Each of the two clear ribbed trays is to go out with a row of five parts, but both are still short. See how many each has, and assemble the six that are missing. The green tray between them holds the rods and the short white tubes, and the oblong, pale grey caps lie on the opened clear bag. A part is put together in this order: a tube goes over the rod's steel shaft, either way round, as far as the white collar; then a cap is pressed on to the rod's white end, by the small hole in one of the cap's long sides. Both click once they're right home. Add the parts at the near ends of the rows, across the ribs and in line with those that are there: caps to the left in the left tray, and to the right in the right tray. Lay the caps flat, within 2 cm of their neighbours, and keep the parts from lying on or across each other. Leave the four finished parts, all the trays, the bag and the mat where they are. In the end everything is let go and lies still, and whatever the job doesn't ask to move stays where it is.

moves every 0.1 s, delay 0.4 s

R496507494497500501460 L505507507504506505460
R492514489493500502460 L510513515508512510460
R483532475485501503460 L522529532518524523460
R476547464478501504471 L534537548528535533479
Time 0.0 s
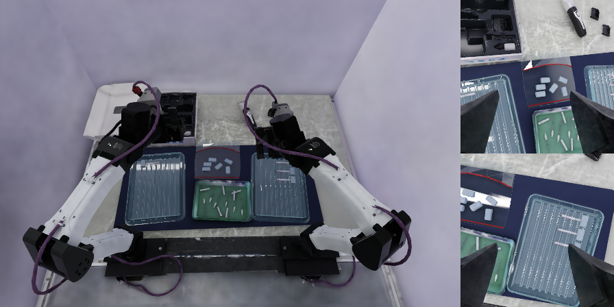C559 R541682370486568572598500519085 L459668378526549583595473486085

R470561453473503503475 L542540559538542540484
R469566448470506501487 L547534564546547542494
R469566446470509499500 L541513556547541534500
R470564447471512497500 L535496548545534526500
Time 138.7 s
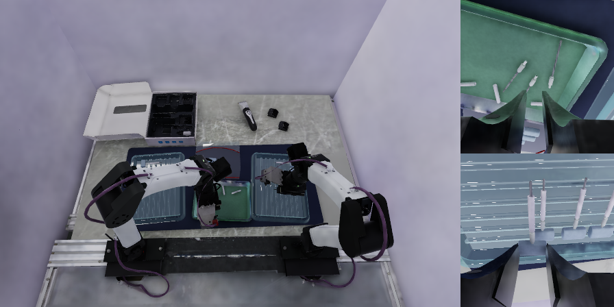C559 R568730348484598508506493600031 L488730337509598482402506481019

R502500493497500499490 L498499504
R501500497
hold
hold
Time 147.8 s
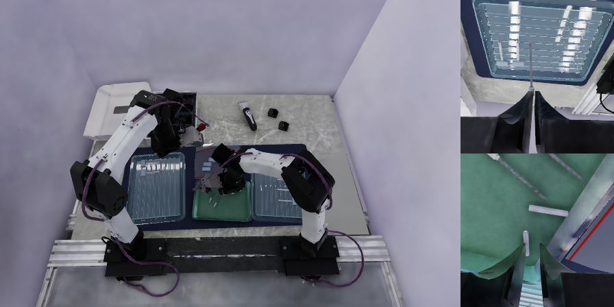C559 R513738351481598492467501594017 L451689363507600502517501401004

R504501499500500499483
R503501499500500499483
R504501497499500499490
R505501496
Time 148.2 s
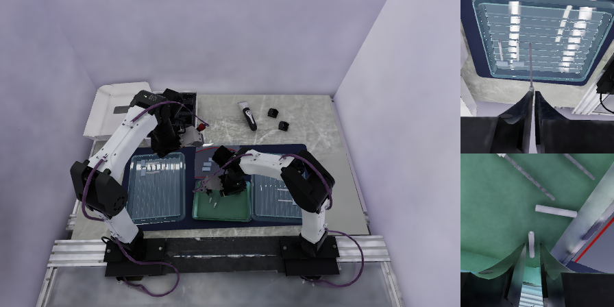C559 R513738351482598492467501594017 L451689363507600502517501401004

R505501495
R505501495
R505501495
R505501495
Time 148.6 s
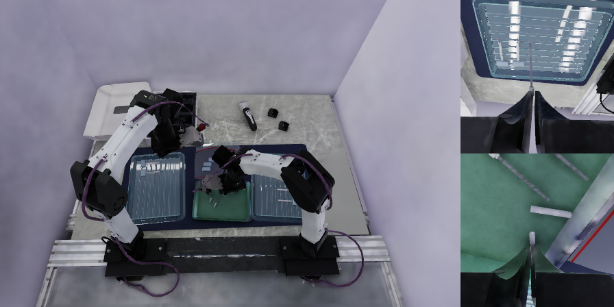C559 R513738352481598494467499594004 L451689363507600502517501401004

R505495495
R505490495
R503477498500499501496 L508506497500493500497
R501464500502498503496 L515511494501485499497
R492454509510494514496 L531525487502466498497
R480447521519491524496 L546539482502451497497
R471449531529486534496 L553544484503443495497
R464455537535482539496 L554542492505440494497
R459458544542481541496 L541530503506452495497
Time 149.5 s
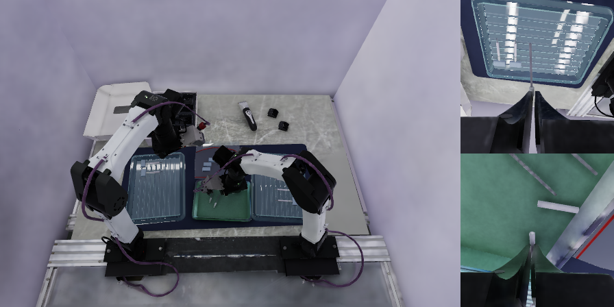C559 R514735350481598493467500594004 L454691361508600503527500404004

R452454550547480543496 L529521511506465496497
R446446554554480544496 L516514512504478498497
R444436557559481544496 L508513509502487501497
R444427557563483543496 L503513506501493503497
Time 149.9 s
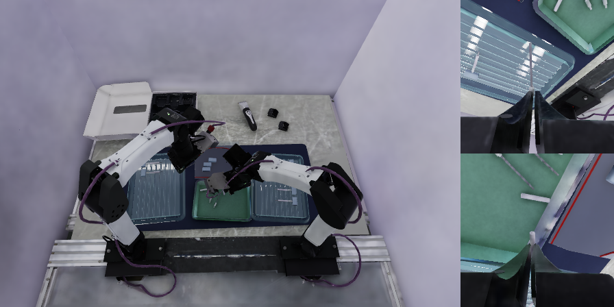C559 R510727355454588512460468586004 L469701354510599507568498427004

R445423555565484542496 L501513505501496503497
R451429542560488537496 L501512505501498503497
R456431530555490533496 L501512504501499503497
R465434516544493527496 L500511503500500503497
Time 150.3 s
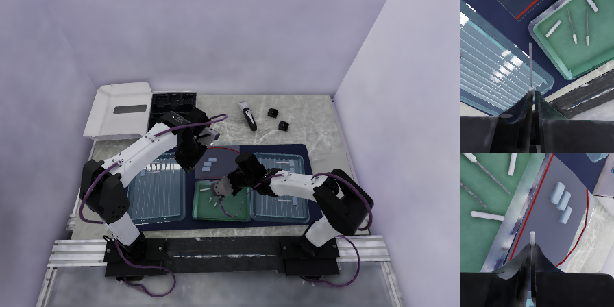C559 R500723365426560531466427559004 L473702356513599511580497440004

R473437505534496522496 L499509501
R483442500524497517496 L498505501
R490453502517499512496
R497467506512501508497
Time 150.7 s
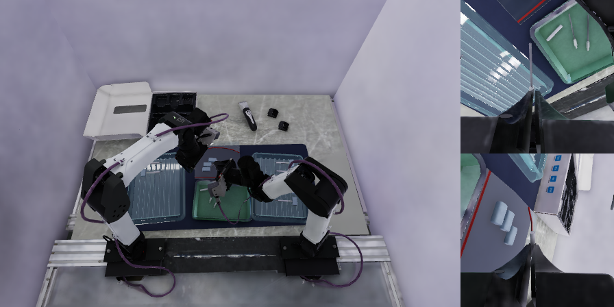C559 R489719374413529539480405526004 L473704357511599512581498441004

R498475506509501506497
R499477506508502506496
R499478506507502505496
R499480506506501505497
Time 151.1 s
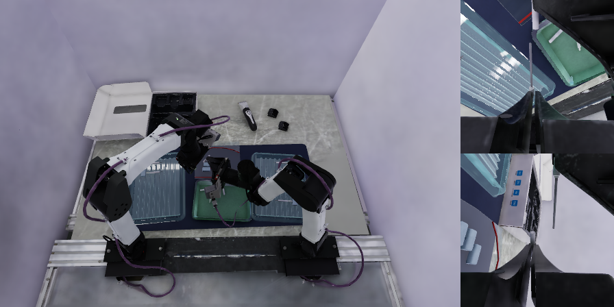C559 R484711372409515538489401512004 L473705357510599512581499441004

R500485505505501503497
R499488504504501503497
R499491503502501502497
R499493503
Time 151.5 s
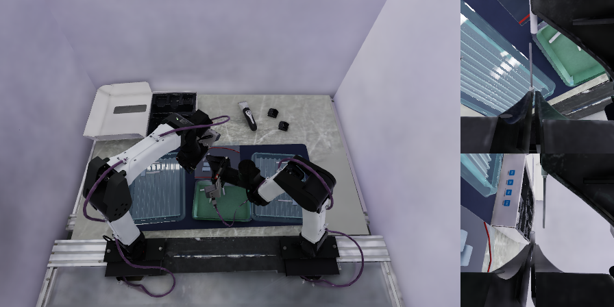C559 R484708373409511539491401508004 L473705357510599512581499441004

R499496503
R499496502
R499497502
R499498501
